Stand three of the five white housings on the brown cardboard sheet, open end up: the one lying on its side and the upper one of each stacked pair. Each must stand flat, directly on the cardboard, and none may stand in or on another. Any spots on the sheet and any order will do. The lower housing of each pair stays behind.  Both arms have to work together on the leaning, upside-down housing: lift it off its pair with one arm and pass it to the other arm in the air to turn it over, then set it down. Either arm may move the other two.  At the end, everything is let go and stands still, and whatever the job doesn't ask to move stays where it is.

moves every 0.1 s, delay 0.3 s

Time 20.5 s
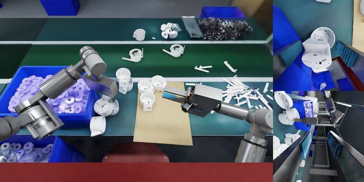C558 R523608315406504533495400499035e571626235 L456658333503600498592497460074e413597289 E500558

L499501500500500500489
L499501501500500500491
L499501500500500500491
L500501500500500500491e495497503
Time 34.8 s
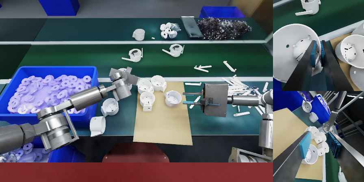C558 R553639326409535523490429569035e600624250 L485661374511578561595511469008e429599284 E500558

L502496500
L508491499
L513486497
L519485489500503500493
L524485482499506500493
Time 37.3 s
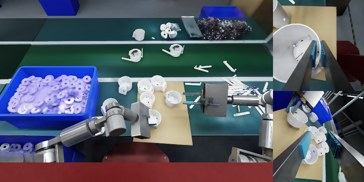C558 R553639326409535523490429569035e600624250 L521670298557582505503504400008e424619262 E500558

L500503499
hold
hold
hold
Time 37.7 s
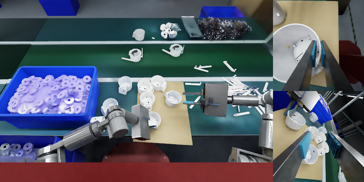C558 R553639326409535523490429569035e600624250 L521673298557582505503504400008e425620258 E500558

L500502500
L500503500
L500503500
L500504500
L500504500
L500503500e504502494
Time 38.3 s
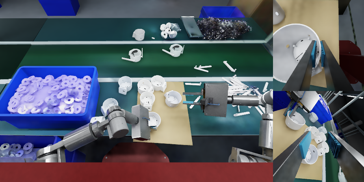C558 R553639326409535523490429569035e600624250 L521674298557582505503504400008e425620258 E500558

L500503500e504502494
L500503500
L500503500
L500504500
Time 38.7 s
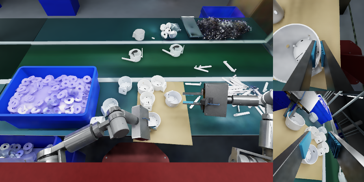C558 R553639326409535523490429569035e600624250 L521675298557582505503505400008e426620257 E500558

L500504500
L500500500
L500500500
hold
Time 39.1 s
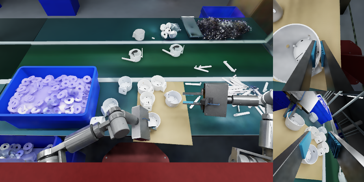C558 R553639326409535523490429569035e600624250 L521675298557582506503504400008e426620256 E500558

hold
L500501500500500500519
L500501500500500500519
L500501500500500500506
hold
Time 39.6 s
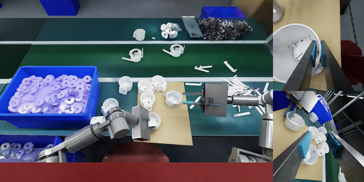C558 R553639326409535523490429569035e600624250 L521675298557582505503505400020e426620256 E500558

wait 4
L499497500
L499494500
L498488500
L497482500
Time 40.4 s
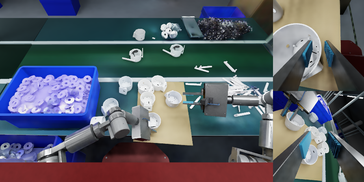C558 R553639326409535523490429569035e600624250 L521675298558582506503505400026e426620257 E500558

R496501499 L488477504
R492501498 L480473507
R479502494 L467473512
R468503490 L458474516
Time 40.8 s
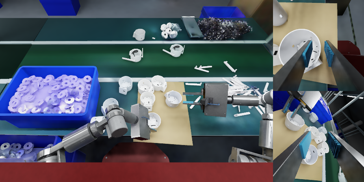C558 R553639326409535523490428569035e599624249 L519668298558582505502505400026e424620258 E500558

R457504486 L452475518
R450504484 L449475519
R447505483 L448475520
R446505483 L448474521
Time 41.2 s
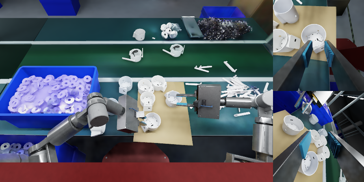C558 R540640322409535523490428569035e592626244 L502656305558582505503504400026e414620262 E500558

R446504483 L448475521
R447504484 L448475520
R447505484e484498477 L448474520
R446504483e489497478 L449474520
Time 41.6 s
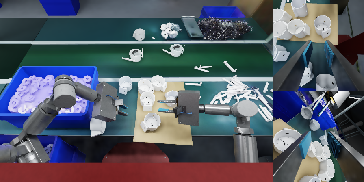C558 R517642315409535523490428569035e579626235 L479644313557582505503504400026e400616269 E500558

R447505483501500500500 L449474520
R448506485 L448474521
R452510490 L454476518
R456514495e493498500 L460479516
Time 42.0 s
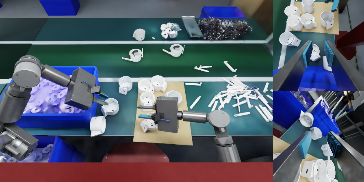C558 R494643308409535523490428569035e569625227 L456633321557582505503504400026e387609274 E500558

R461518501e501501509 L472486511
R466523505 L483491507
R471521508 L492496503
R474518507 L498499501
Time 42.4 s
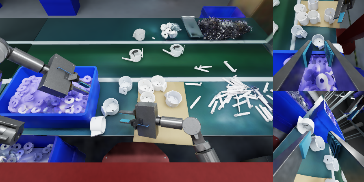C558 R473650304409535523490428569035e562623226 L439624328557582506504504400026e377601277 E500558

R482513505
R490508503
R496503502e508502507
Re508503504
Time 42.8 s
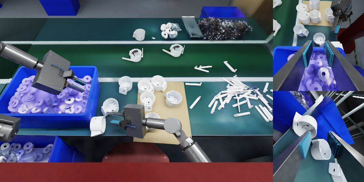C558 R463658307409535523490428569035e561622231 L437623329557582506504504400026e376599278 E500558

hold
hold
hold
hold
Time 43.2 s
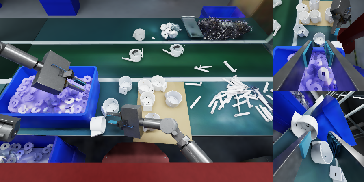C558 R462659307409535523490428569035e562622234 L437623329557582506504504400026e376599278 E500558

hold
R496503501500501499500
R493506502
R487510504500502498500
R482513507500503497500e499498514
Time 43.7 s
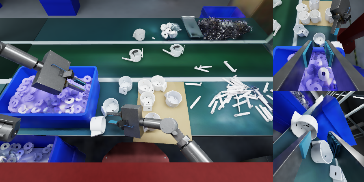C558 R462659308410535524490428569035e562622235 L437623329557582506504504400026e376599278 E500558

R481513507500503498500e501498519
R481512507
R482510506
R484507507
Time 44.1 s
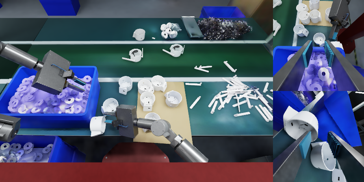C558 R454664309411538527491429569035e560621239 L437623329557582506504504400026e376599278 E500558

R488505505
R491504504
R495503502500501499464
R498501501501500499464
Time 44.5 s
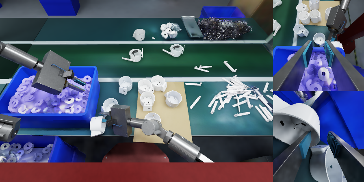C558 R448668312412538527491429570035e559619247 L437623329557582506504504400026e376599278 E500558

R499501500501499500488e504500507
R500500500500500500494e504500506
R501501501500500500494
R500501500500500500494
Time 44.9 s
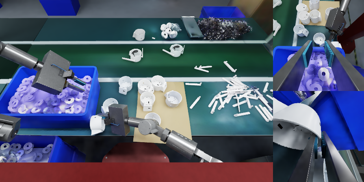C558 R446668313412538528491429569006e559617251 L437623329557582505503504400026e376599278 E500558

hold
hold
hold
hold
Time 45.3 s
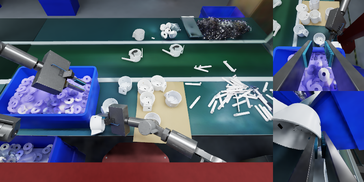C558 R446668313412538528491429570006e560617252 L437623329557582506504504400026e376599278 E500558

hold
R501499499
R503497499
R508489498502498499495
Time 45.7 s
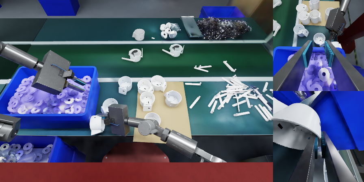C558 R446668313412538528491429569006e560618252 L437623329557582506504504400026e376599278 E500558

R513481496504496498495
R520472495508492496495e529509501
R526464495512489494495e536507510
R530460496515487492495
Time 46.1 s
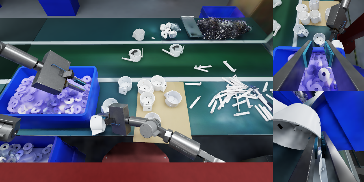C558 R449662312411538526488426566006e565619251 L437623329557582506504504400026e376599278 E500558

R532458496516485491495
R536467496518483491495
R540476495519482490495
R544488495519481489495
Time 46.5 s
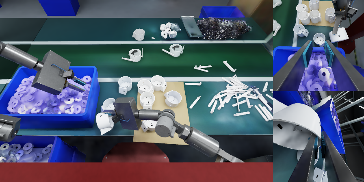C558 R461645309411543517468417546006e579620256 L437623329557582505504504400026e376599278 E500558

R547498495521479489495
R550502495521479489495e536486513
R550504494521480488495e533487508
R550504494521480489495
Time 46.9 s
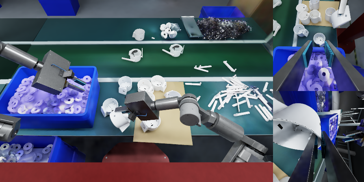C558 R480638307416553505447416504006e596614267 L437623329557582505504504400026e376599278 E500558

R551504495522479489495
R551504495522479488495
R550504495521479488495
R550504495521479488495e527489494
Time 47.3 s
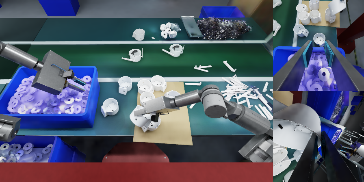C558 R501639304425566500440432458006e611607272 L437623329557582505504504400026e376599278 E500558

R550504495522479489495e526491489
R550504495522480489495
R551504495521480488495
R546508495519482489495
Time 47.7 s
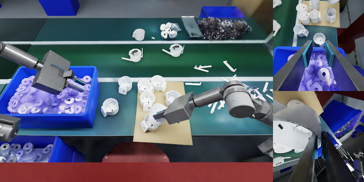C558 R523641301438578502452463420006e624601270 L437623329557582505504504400026e376599278 E500558

R540511496517484491495e522498473
R527521497511489494495e512506473
R516530498506494497495
R508536498503497498495
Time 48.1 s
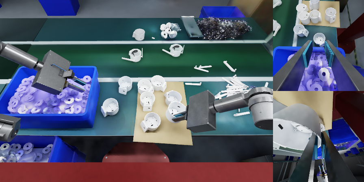C558 R543644300449585510476497403005e635597263 L437623329557582505504504400026e376599278 E500558

R502540499
R500538499
R500534499e492515485
R499526499e492514487
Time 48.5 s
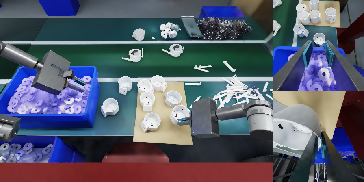C558 R548658300451586513481504402005e637600254 L437623329557582505504504400026e376599278 E500558

R498519499
R500513499
R500507499
R499503499
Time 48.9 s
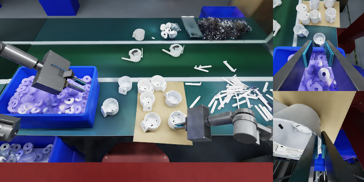C558 R547671299452587512481503402005e635604250 L437623329557582505504504400026e376599278 E500558

hold
hold
hold
R500502500
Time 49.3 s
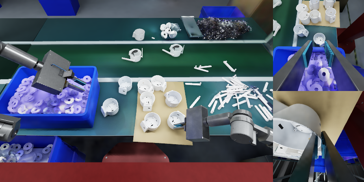C558 R547672299451586513481504402005e635605249 L437623329557582505504504400026e376599278 E500558

R500503500
R500504500
R500504500
R500504500
R500503500
R500502500
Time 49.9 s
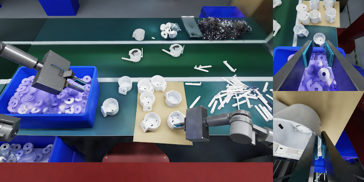C558 R548673300451586513481504402005e634605249 L437623329557582505504504400026e376599278 E500558

R500503500
R500504500
R500504500
R500500500
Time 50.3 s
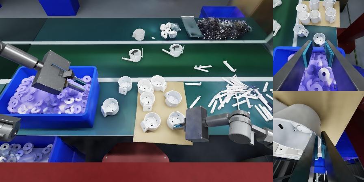C558 R548674300451586513481504402005e634605249 L437623329557582505504504400026e376599278 E500558

R500500500
hold
R500500499
R501499499
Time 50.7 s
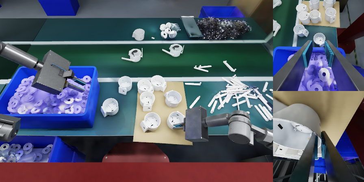C558 R547674300451586513481504402006e634605249 L437623329557582506504504400026e376599278 E500558

hold
R500501500500500500521
R500501500500500500521
R500500500500500500507
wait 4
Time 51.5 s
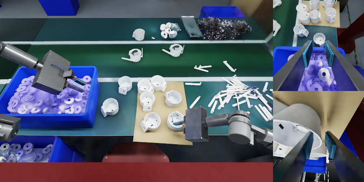C558 R547674300451586513481504402026e634605249 L437623329557582505504504400026e376599278 E500558

hold
R500498500
R500496499
R502489500
R503483500
R508477502
R512474504
R521474510
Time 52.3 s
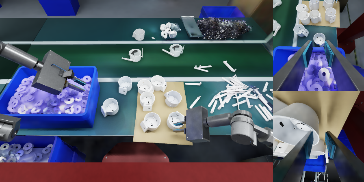C558 R548670298451586512481504402026e636603249 L437623329557582505504504400026e376599278 E500558

R527475513
R528478513e511490497
R526481513e508493496
R518488508
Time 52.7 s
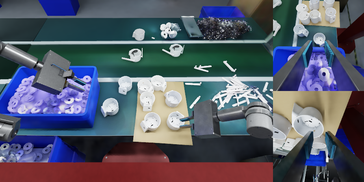C558 R556658302451586512481503402026e640599250 L437623329557582505504504400026e376599278 E500558

R511493505
R505497503
hold
hold
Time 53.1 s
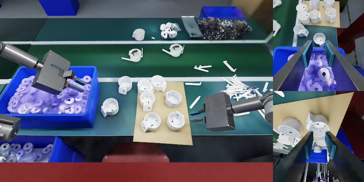C558 R564652306451586512481503402026e643595249 L437623329557582505504504400026e376599278 E500558

hold
hold
hold
hold
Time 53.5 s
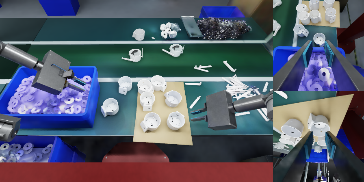C558 R564651307451586513481504402026e644595249 L437623329557582505504504400026e376599278 E500558

hold
hold
hold
hold
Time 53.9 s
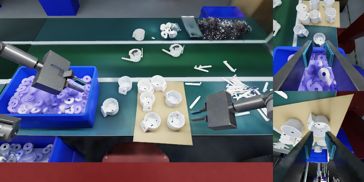C558 R564651307451586513481504402026e644595249 L437623329557582505504504400026e376599278 E500558

hold
hold
hold
hold
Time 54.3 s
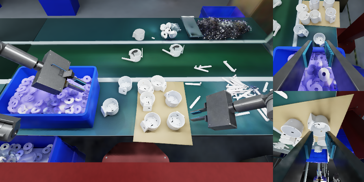C558 R564651307451586513481504402026e644595249 L437623329557582505504504400026e376599278 E500558

done
